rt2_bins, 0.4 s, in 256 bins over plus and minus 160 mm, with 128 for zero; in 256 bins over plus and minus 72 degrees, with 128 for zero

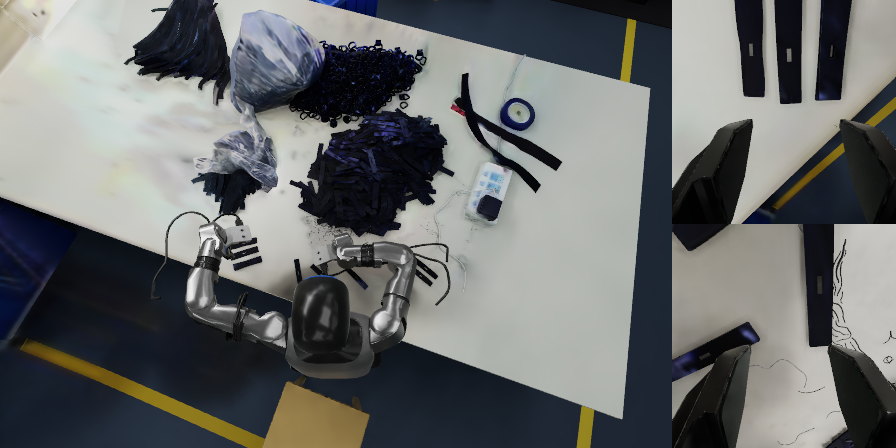R 237 -38 49, -2 1 -100, 97 25 -2, 43. L 263 313 96, 0 -1 -100, -96 -28 1, 49. Camera -14 -26 1133, 32 0 -95, -2 -100 -1

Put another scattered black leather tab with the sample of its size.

0 132 143 125 128 128 135 120 128 128 128 128 128 128 99
